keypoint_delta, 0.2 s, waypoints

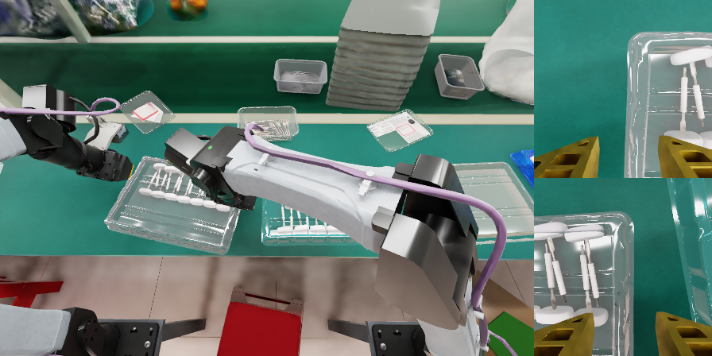R -71 491 234, 0 95 30, 97 7 -23, 35. L -365 487 298, 4 95 31, 98 2 -20, 33. Camera 560, 0 87 49, 100 0 0

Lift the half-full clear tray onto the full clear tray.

R490507499508501502499499503 L503508502499501496508503496
